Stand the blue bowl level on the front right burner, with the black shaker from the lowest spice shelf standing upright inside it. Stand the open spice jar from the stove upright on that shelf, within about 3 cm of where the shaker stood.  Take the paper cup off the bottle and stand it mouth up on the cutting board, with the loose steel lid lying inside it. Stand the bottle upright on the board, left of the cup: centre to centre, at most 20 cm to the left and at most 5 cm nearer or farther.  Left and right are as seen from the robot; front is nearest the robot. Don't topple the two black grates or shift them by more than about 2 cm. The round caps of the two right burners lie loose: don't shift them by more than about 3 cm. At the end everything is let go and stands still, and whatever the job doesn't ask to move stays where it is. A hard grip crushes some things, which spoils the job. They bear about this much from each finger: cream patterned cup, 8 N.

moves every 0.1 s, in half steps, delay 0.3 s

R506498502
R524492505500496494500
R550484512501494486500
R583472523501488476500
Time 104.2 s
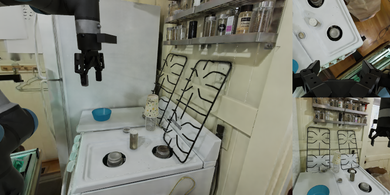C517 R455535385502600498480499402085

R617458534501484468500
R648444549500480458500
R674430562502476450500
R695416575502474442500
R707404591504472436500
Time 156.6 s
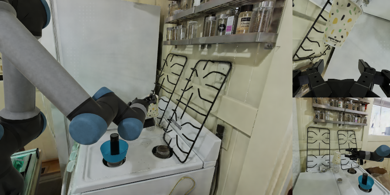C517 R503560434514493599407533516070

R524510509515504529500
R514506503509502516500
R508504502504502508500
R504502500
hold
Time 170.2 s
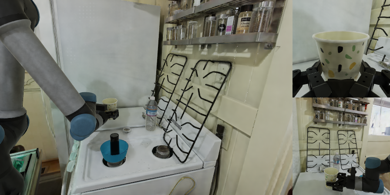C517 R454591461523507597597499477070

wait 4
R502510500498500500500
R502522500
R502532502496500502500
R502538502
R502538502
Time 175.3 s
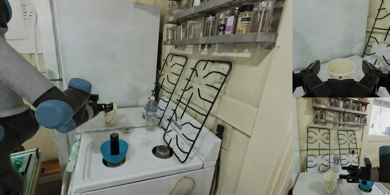C517 R450574444523510597597500477085

R759548473478536509500
R749560469478536509500
R715560470480530509500
R657548476486522506500
R598532484490514504500
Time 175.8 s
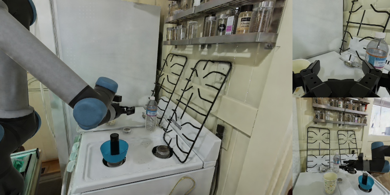C517 R483577442538518591592500462085

R552520492494508502500
R524512495
R510508498
R504506498
R500504500
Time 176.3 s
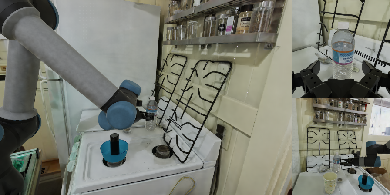C517 R505583439547526585587500452085

hold
hold
hold
hold
R504502510
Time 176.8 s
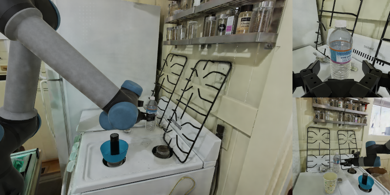C517 R506584438547526584587500451085

R511504522
R511504520
R515506527
R517506531
R515506525
R517506529
R519506531
R517506525
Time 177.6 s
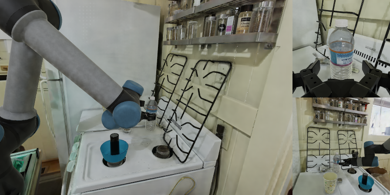C517 R508585442547527584587500451085

R519506529
R519508531
R517506525
R517506529
R519506531
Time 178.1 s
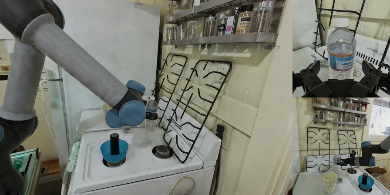C517 R510586446547527584587500451085

R519506533
R519506531
R515506525
R513504518
R508502512502500500460
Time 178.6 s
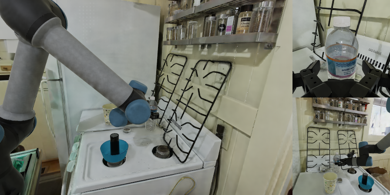C517 R512587451547527584587500451085

R506500506502500500460
R504500504502500500460
hold
R502500500500500500460
R502500500500500500460
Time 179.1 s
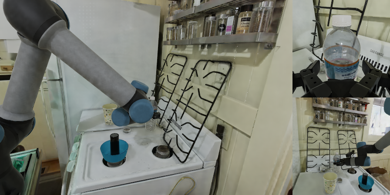C517 R514588453547526584587500451078

R500500500500500500460
R500500500500500500460
hold
hold
hold
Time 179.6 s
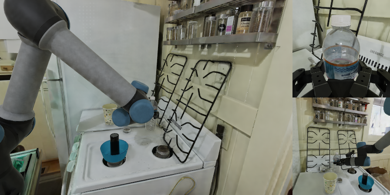C517 R514588453547526584587500451060

hold
R500486500
R500472500
R500444500
R500418500
R481396521498502500490
R461382539
R442374560496504500490
R429368573496506500490
R423366581496506500490
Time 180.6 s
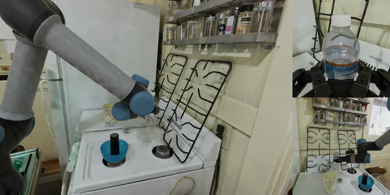C517 R514580454547527584587501451060

R419364583494506500490
R417364583494506500490
R417364583494506500490
R436394562496506500490
R455426542
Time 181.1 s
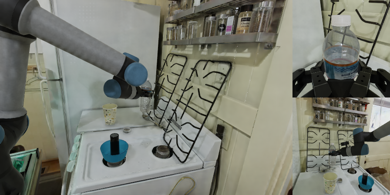C517 R504562465549529582586500449060

R475454523
R486472510
R494482504
R496486502
R498490500
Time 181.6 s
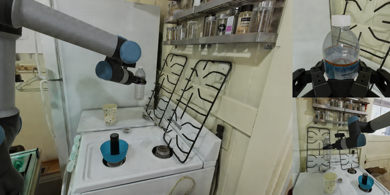C517 R495549473551532580585500447060

R500492500
hold
hold
hold
hold
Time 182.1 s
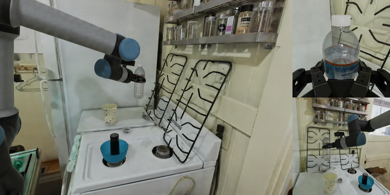C517 R494547474551531580584499446060

hold
R494510506
R473526523500502500490
R440552546498504500490
R399580572498508500490
R355604587498512500490
R317620591500514500490
R285626584502516498490
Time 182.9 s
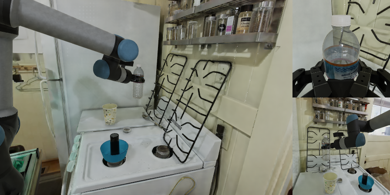C517 R492548476552531580584499446060

R326600558502512498490
R317596541504514498490
R317588523506514498490
R314584509506514498490
R326576498508512500490
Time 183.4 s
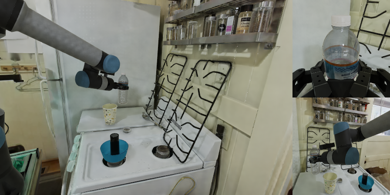C517 R466563489558530576580498440060

R362560491506510500490
R408542489504506500490
R446528492
R470520493
R486514497
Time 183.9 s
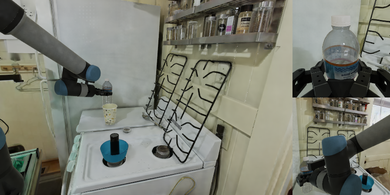C517 R441574491563526573576500435060

R492512496
R496510498
R498510498
R498506498
R500504498
